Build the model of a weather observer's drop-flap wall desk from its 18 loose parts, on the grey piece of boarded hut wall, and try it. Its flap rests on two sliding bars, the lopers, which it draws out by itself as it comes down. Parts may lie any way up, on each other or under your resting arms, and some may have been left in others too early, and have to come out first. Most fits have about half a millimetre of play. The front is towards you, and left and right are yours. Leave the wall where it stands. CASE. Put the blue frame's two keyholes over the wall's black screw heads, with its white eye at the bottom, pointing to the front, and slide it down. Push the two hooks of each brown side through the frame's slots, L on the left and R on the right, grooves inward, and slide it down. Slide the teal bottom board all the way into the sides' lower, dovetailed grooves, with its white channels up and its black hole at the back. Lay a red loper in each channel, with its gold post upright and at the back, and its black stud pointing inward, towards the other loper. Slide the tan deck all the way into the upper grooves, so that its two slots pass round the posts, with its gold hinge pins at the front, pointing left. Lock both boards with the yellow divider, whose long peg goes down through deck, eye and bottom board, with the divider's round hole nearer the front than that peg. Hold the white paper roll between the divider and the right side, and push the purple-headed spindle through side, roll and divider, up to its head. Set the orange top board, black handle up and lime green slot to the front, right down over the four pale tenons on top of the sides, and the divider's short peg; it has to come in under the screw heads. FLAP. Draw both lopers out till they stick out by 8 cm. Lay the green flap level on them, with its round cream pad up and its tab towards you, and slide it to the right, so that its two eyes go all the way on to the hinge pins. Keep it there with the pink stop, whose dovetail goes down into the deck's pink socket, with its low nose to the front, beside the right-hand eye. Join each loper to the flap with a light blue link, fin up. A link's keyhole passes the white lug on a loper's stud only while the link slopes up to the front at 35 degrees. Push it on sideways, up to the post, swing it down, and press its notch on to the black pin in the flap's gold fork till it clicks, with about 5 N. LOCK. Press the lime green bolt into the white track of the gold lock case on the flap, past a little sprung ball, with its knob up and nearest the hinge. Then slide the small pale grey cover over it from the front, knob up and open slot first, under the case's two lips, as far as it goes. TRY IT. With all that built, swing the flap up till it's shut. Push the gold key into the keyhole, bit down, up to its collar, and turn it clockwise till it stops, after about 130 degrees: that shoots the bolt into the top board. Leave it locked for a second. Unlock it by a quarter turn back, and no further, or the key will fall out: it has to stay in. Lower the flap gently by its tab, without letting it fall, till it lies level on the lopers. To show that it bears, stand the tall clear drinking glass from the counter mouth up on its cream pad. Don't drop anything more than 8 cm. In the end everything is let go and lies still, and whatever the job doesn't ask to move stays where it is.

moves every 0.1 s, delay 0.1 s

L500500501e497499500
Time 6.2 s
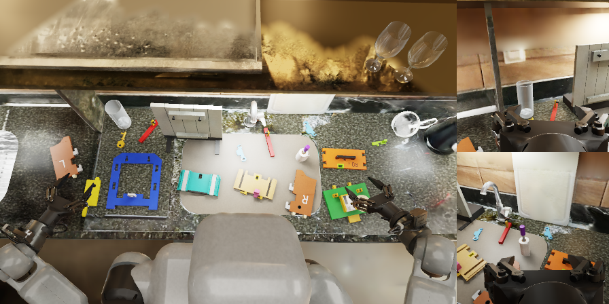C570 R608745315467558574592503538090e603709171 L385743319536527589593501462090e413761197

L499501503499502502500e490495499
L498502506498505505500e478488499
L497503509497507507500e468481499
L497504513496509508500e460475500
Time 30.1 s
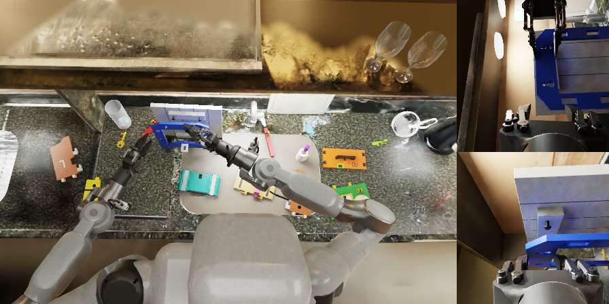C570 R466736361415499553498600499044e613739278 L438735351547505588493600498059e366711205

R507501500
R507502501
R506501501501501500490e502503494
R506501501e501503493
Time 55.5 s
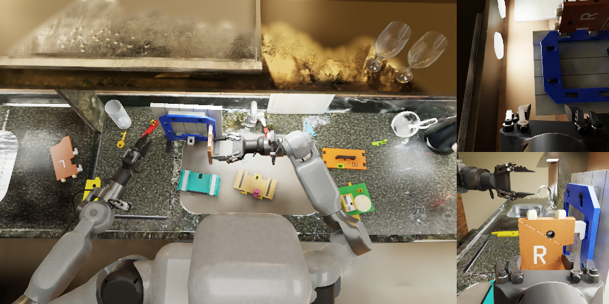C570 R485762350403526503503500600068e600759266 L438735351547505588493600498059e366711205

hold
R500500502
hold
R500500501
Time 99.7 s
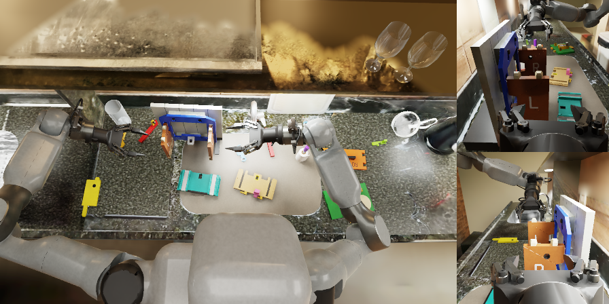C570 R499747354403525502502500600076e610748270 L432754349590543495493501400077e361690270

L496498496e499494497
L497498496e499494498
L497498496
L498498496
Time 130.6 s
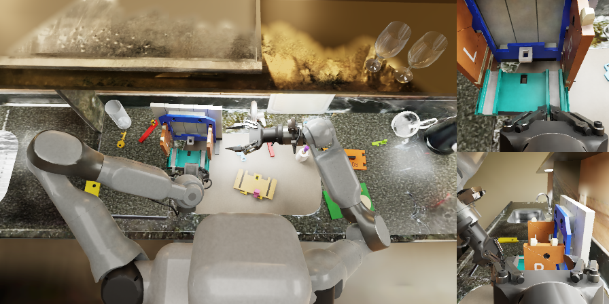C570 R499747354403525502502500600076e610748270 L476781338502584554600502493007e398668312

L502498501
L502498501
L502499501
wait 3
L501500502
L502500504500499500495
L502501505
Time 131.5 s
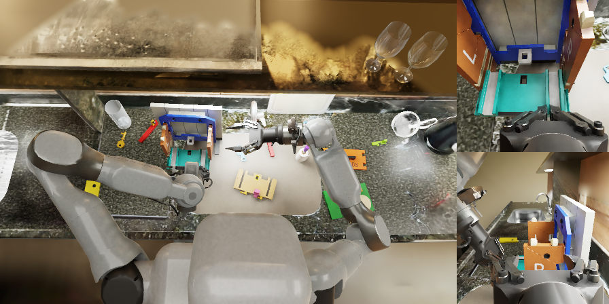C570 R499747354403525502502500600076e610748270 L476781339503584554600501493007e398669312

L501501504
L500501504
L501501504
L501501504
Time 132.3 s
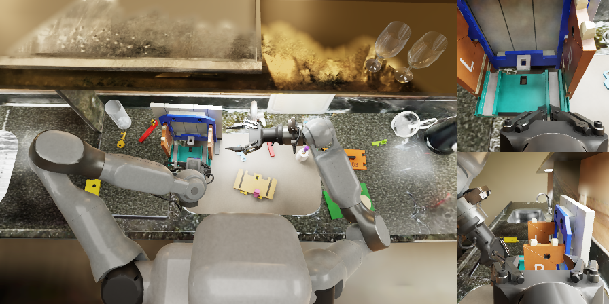C570 R499747354403525502502500600076e610748270 L477781343502584554600501494007e398670312

L500501504
L500501504
L500501504
L500501506
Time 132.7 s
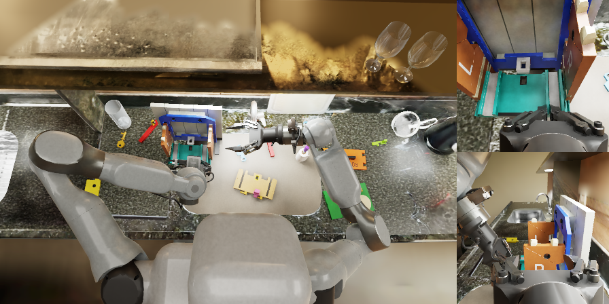C570 R499747354403525502502500600076e610748270 L477781344502584554600502494007e398670312

L499501505
L499501504
L499501504
L499501504
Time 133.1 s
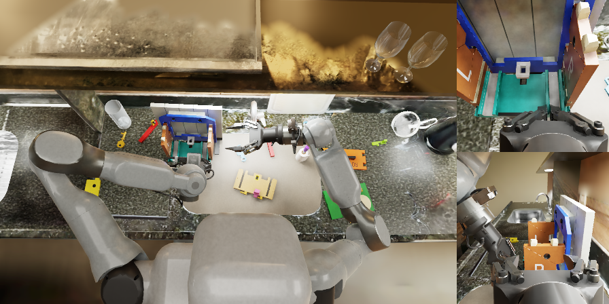C570 R499747354403525502502500600076e610748270 L477781347502584554600501494007e397670312

L500501504e497506500
L500501504e497506500
L500501505
L499501505
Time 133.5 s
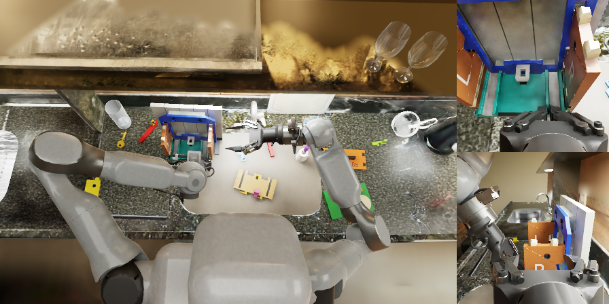C570 R499747354403525502502500600076e610748270 L478781349502584554600501494007e397672312

L499501503
L500501503
L500501503
L500500503
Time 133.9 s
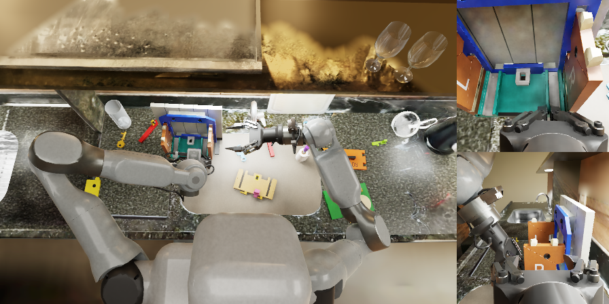C570 R499747354403525502502500600076e610748270 L478781351502584554600501494007e397672312

hold
hold
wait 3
L500500501501500500514
L500500501501500500509
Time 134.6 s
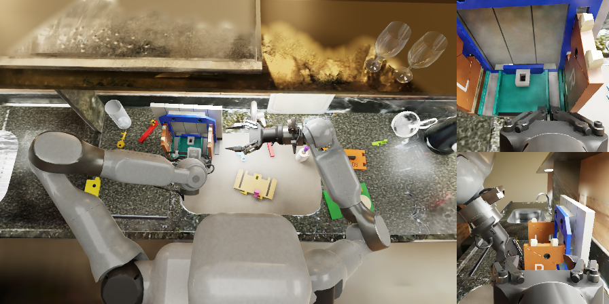C570 R499747354403525502502500600076e610748270 L478781351502584554600501494008e397672312

L500501500500499500506
L499502497
L499501498
L499501498
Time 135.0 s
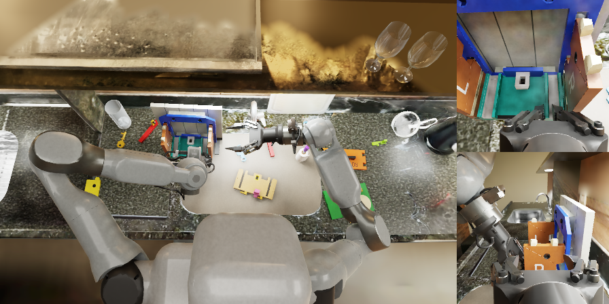C570 R499747354403525502502500600076e610748270 L478780352502583555600501494015e397671312

L499494495
L499486493
L500471490
L500460486
L502462484e485490485
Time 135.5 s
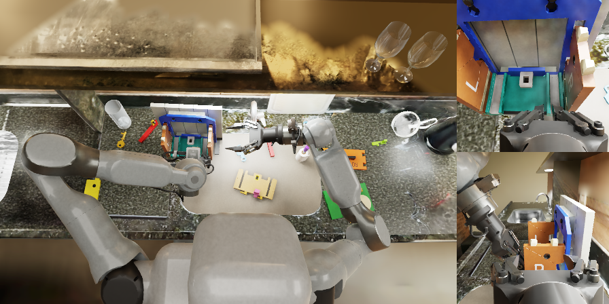C570 R499747354403525502502500600076e610748270 L477773348501584554600502495015e395668309

L502470484e487495488
L501475482
L500473484
L500483491
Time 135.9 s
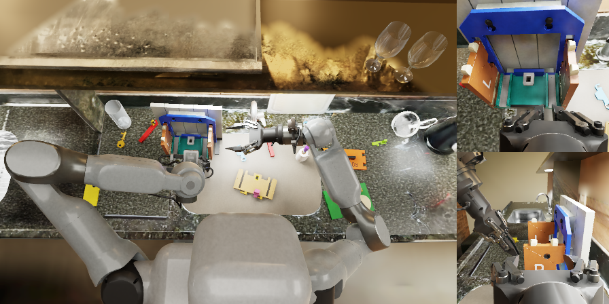C570 R499747354403525502502500600076e610748270 L477760341501584554600502495015e391664305

L501494498
hold
hold
L488508495501505502516
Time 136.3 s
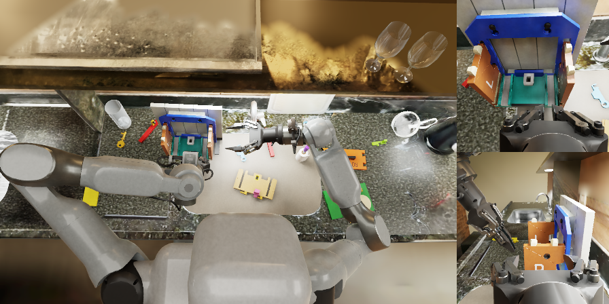C570 R499747354403525502502500600076e610748270 L477758340502584555600501495015e389663303

L477516490501509505516
L473521485500509506511
L473520491500508505500
L470521495500507505500
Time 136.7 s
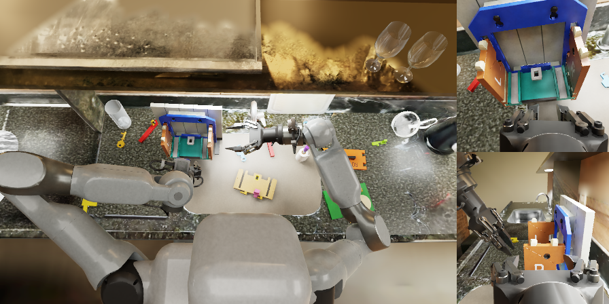C570 R499747354403525502502500600076e610748270 L469763337503583556598508483031e382666297

L469521497500506504500
L469521500499505503500
L468520504499504503500
L468519507500504503500
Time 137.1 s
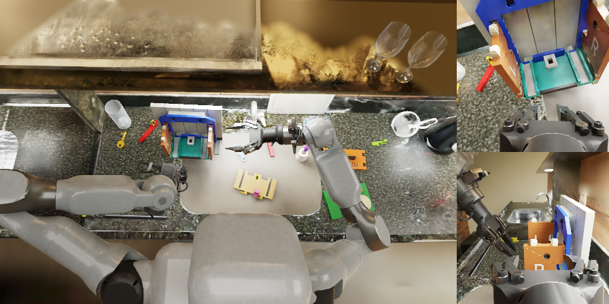C570 R499747354403525502502500600076e610748270 L457771337504583556595513473031e372671286

L469518510499503502500
L469517512498502501500
L468516516499502501500
L469515518499502501500
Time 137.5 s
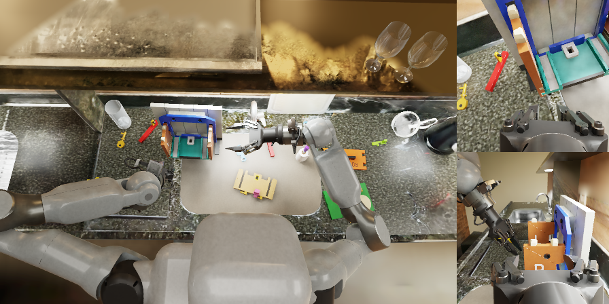C570 R499747354403525502502500600076e610748270 L445778341506583555593515467031e365676274

L470514520499502500500
L470513521499502500500
L470512523499503500500e497498491
L471510526499503499500e500493497
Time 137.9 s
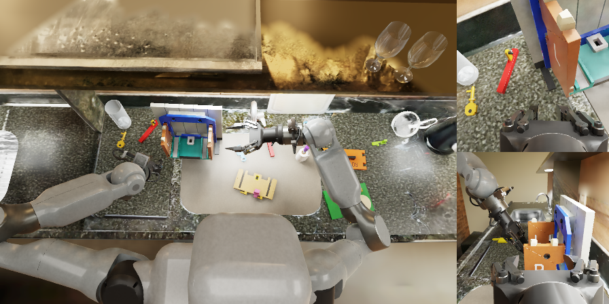C570 R499747354403525502502500600076e610748270 L434784348509584553591514462031e361679267

L470510526498503499500
L472508528498504499500
L474505531498505498500
L476504529497504498500e509483516
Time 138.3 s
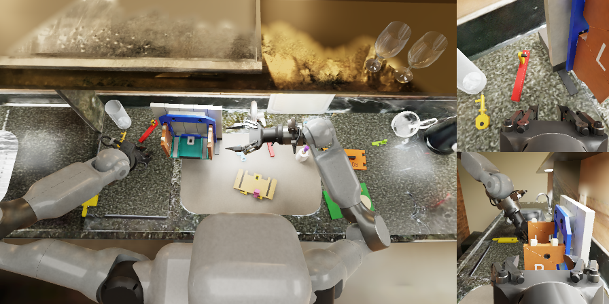C570 R499747354403525502502500600076e610748270 L425787359516585550589509455031e362677267

L481503519498502499500e509483515
L486500517499503499500
L490500516498504498500
L489499518499503499500
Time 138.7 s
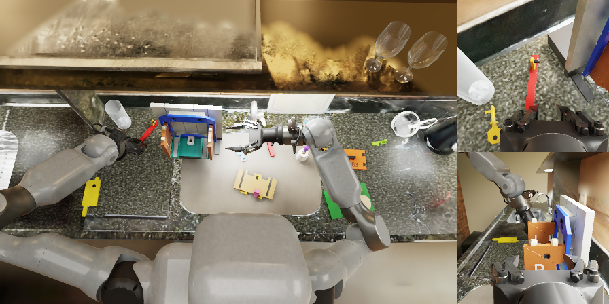C570 R499747354403525502502500600076e610748270 L420788366522586545586505449031e365671272

L492499514499503499500e509489514
L494499511e509488513
L493500509499501500500
L495500507499502499500
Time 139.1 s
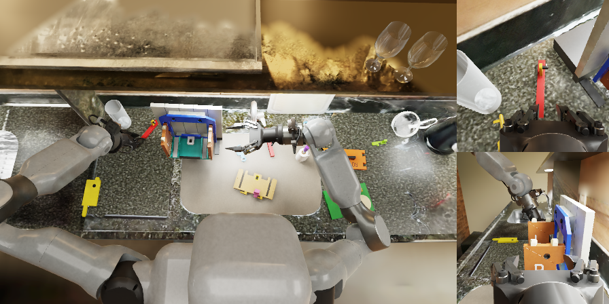C570 R499747354403525502502500600076e610748270 L417788371525587543584502446031e368668277

L496501505
L496501505
L498500504500502499500
L498499505e507493508
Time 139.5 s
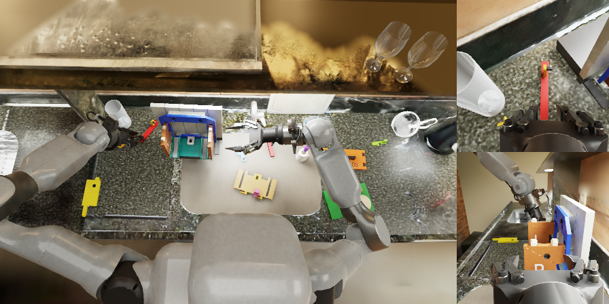C570 R499747354403525502502500600076e610748270 L416788373527587542583501444031e369667279

L497500505e507492509
L497501502
hold
hold
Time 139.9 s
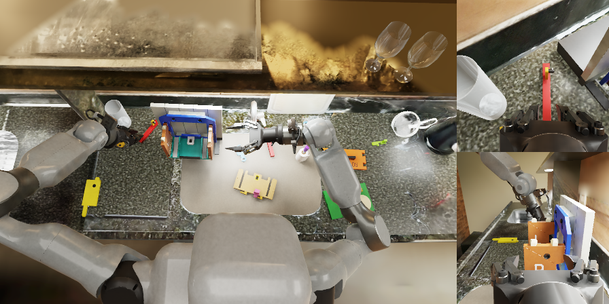C570 R499747354403525502502500600076e610748270 L415787375528586542582501443031e371666281

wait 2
L502509503499500500500
L504518505498500500500
L504522505
L504522506499500500500
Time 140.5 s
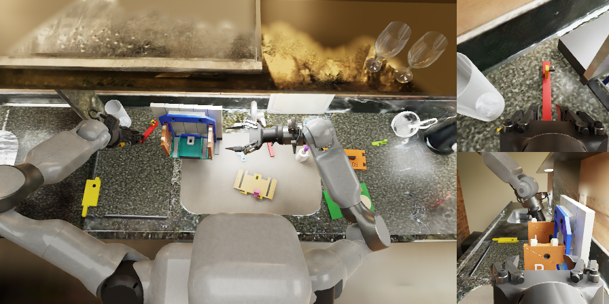C570 R499747354403525502502500600076e610748270 L416792376528587541582500443031e372667285

L502516504
L501509503
L501506503
L502506503
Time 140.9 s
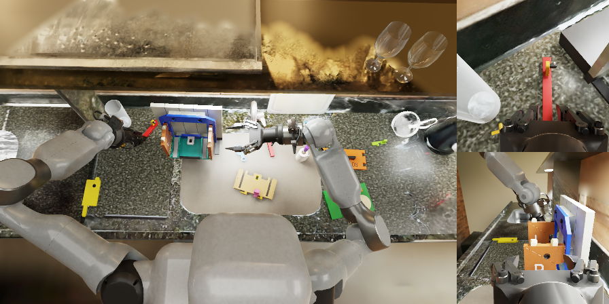C570 R499747354403525502502500600076e610748270 L417798377528587540582499443031e374670289

L501506503
L501506503
L501503502
hold
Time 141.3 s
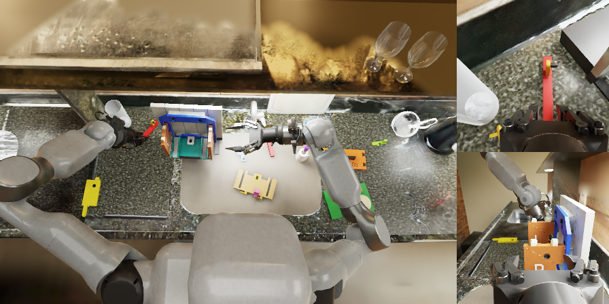C570 R499747354403525502502500600076e610748270 L417800378528587540582499443031e375671291

L501500501500500500476
L501500501500500500476
L501500501500500500485
L500500500500500500492
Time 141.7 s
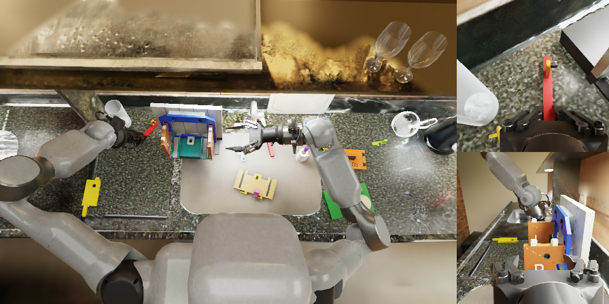C570 R499747354403525502502500600076e610748270 L418800378528587540582499443016e375671291

L500500500500500500492
L500500500500500500492
L500497500
L500495500
L500488500
L500483500
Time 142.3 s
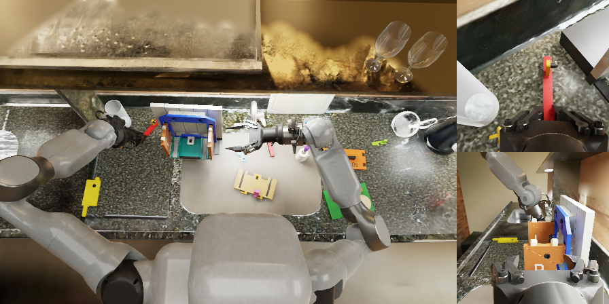C570 R499747354403525502502500600076e610748270 L418799378528587540582499443016e375670290

L500467500
L500454499e490484477
L501468502e493491484
L502489502
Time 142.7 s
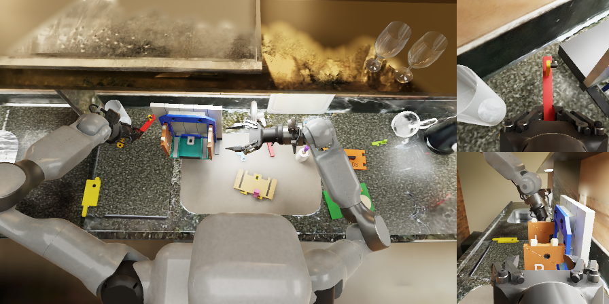C570 R499747354403525502502500600076e610748270 L417786378528588540583499444016e373665285

L501500498
hold
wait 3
L500498498501499500490e499498497
L502495495503496499490e496495491
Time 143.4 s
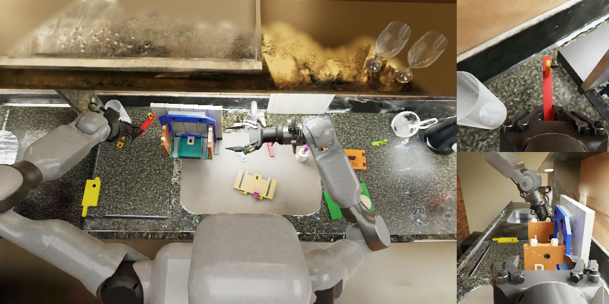C570 R499747354403525502502500600076e610748270 L418785378528587540583499444016e372665283

L505491489505491497490e493493483
L507489481505486495490e490491475
L509489472505483494490e489492470
L510491464503481495490e488494468
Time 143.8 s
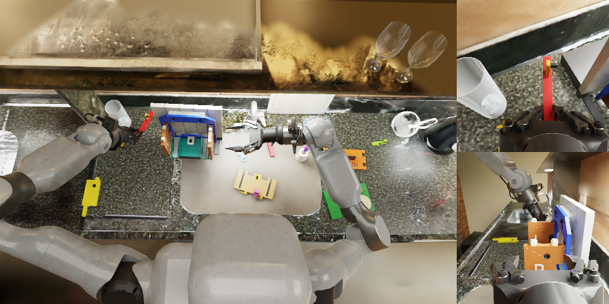C570 R499747354403525502502500600076e610748270 L418781374524583551591499459016e369662276

L512494458500481495490e489498470
L513496458499484495490e491500473
L511498463498487496490e493501479
L508500474498492497490e496501487
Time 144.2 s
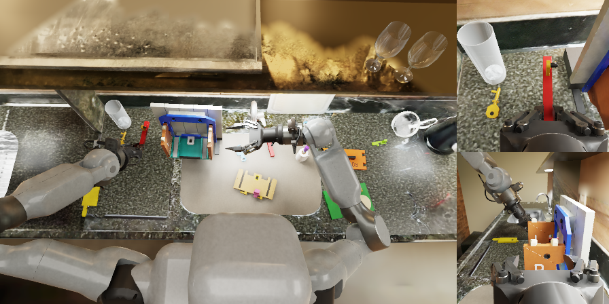C570 R499747354403525502502500600076e610748270 L421779359514581557599494485016e365661265

L505499489500497499490e498500494
L500500498
hold
hold
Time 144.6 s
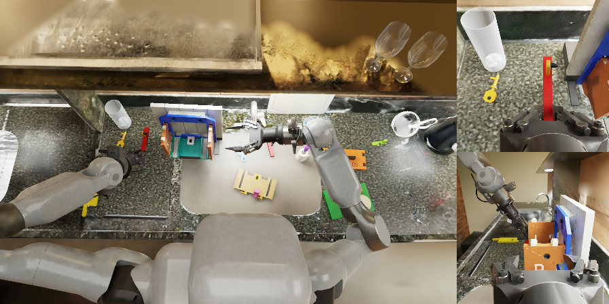C570 R499747354403525502502500600076e610748270 L423779354512581557599492489016e365660262

hold
L499501498499501501490e503495503
L496506490495505507490e512481513
L490512479490510514490e525465526
L485515471487513518490e538455535
L480515466485514520490e549453539
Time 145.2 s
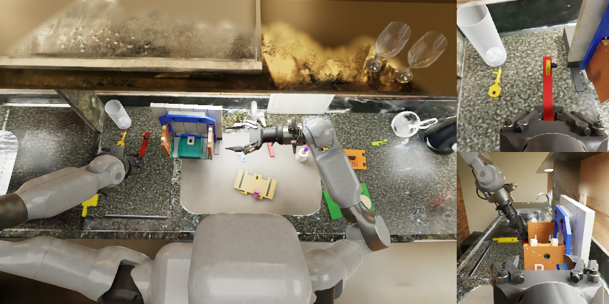C570 R499747354403525502502500600076e610748270 L420782348506587548598504480016e372652269

L477512465484514522490e555457539
L476507468485512521490e555466535
L480503475488510516490e547476527
L486501485492506510490e531486516
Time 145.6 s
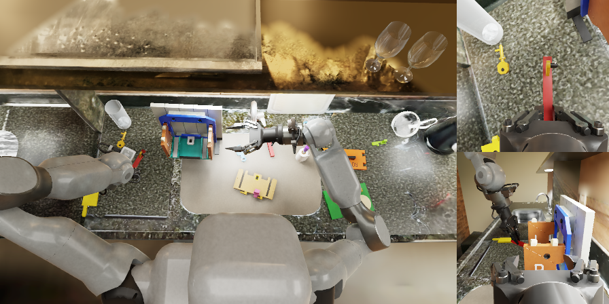C570 R499747354403525502502500600076e610748270 L411785336487595529588525459016e392636283

L494501493497502504490e513495507
L498501498
hold
hold
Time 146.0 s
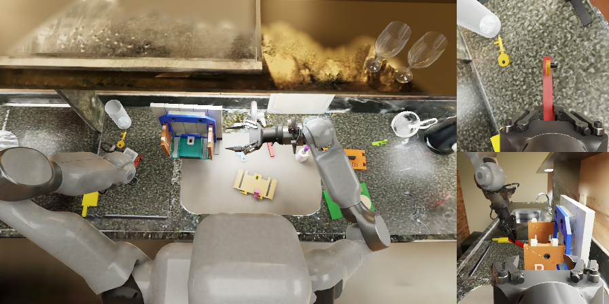C570 R499747354403525502502500600076e610748270 L408785333482595525585528455016e398633286

hold
L515502493498499496490e495502498
L553502479496496485490e478510489
L598495464494493471490e458520477
L625477456494494463490e448529468
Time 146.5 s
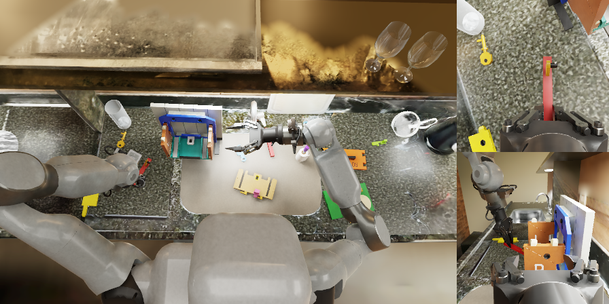C570 R499747354403525502502500600076e610748270 L423786327496598521590513459016e392636283

L625458456494497463490e450534465
L603450461495500468490e460533469
L564461476498501479490e475523479
L525482490500501492490e490510491
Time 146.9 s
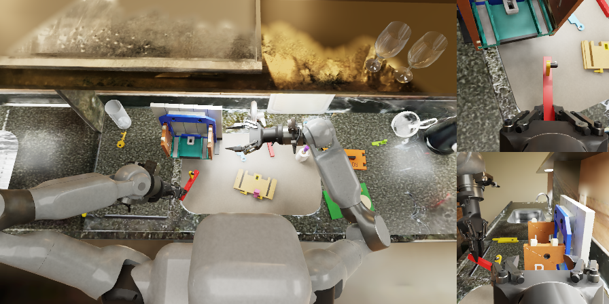C570 R499747354403525502502500600076e610748270 L467771311540590514587466464016e375648271

L505495498
hold
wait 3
L499501506501498501490e502498502
L493504520505494504490e508493509
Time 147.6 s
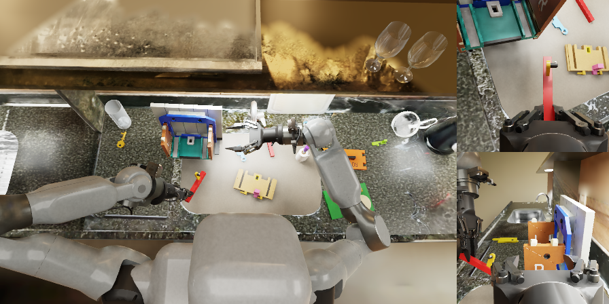C570 R499747354403525502502500600076e610748270 L471768310544589514586463464016e373649270

L484508536509490509490e517485517
L476509547511486512490e525481524
L472507552513484514490e530481528
L470504549513484515490e533483529
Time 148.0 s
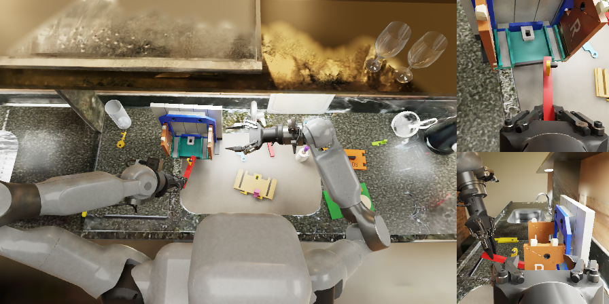C570 R499747354403525502502500600076e610748270 L463771326527590533595480476016e380644277

L474501540511486513490e532486526
L479499530509489510490e526490521
L487499518505493506490e517495513
L496500507502497502490e507498506
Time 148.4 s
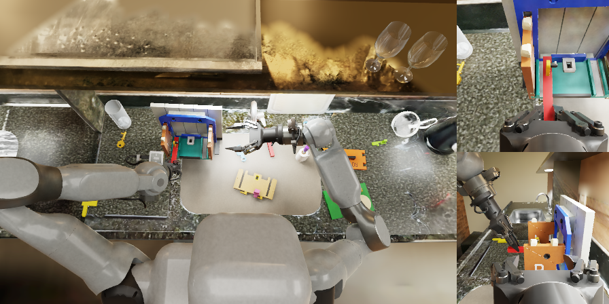C570 R499747354403525502502500600076e610748270 L453771341504587549600499494016e391639286

L500500503
hold
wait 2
L500504503
L500506504
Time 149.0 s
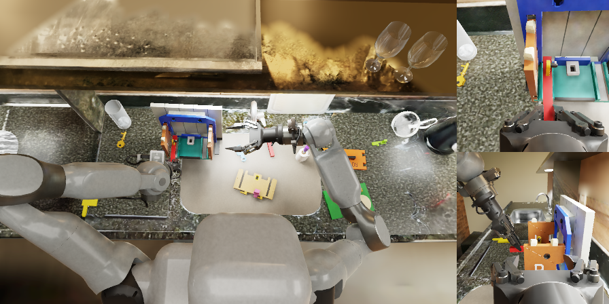C570 R499747354403525502502500600076e610748270 L452771343502586550600500495016e392639288

L500506504e492512505
L500504503e488514502
L500504501
L501505501
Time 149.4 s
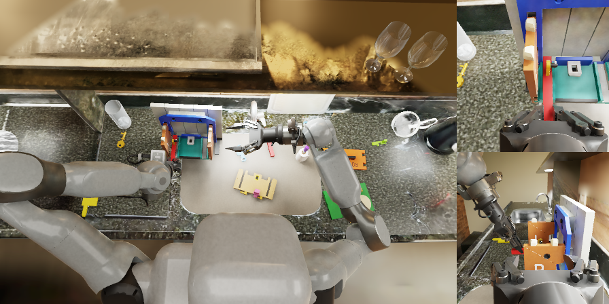C570 R499747354403525502502500600076e610748270 L452773344502586551600500495016e391642290

L500505501
L500505501e491512502
L500504501e490513501
L501502500
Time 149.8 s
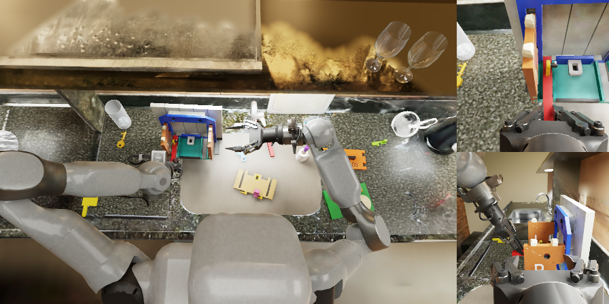C570 R499747354403525502502500600076e610748270 L452775344502586551600500495016e389645291

hold
hold
hold
L499502500499501500490
L499504499
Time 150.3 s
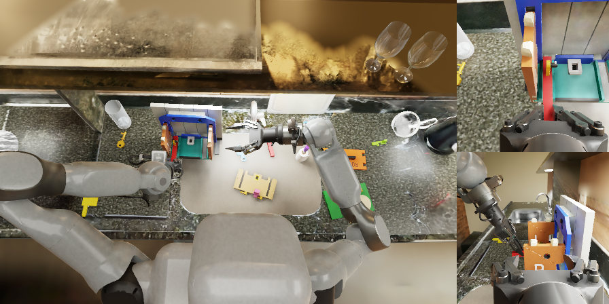C570 R499747354403525502502500600076e610748270 L452776344502586550600500495016e388646291

L499505500
L498506499
L499504499e492509500
L499503499e492510499
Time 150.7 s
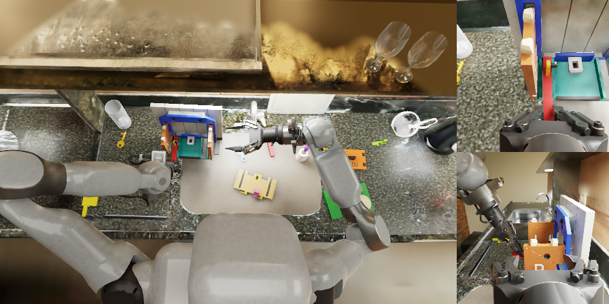C570 R499747354403525502502500600076e610748270 L452777344502587550600500494016e388647292

L501503499
L500503500
L500503500
L500502500
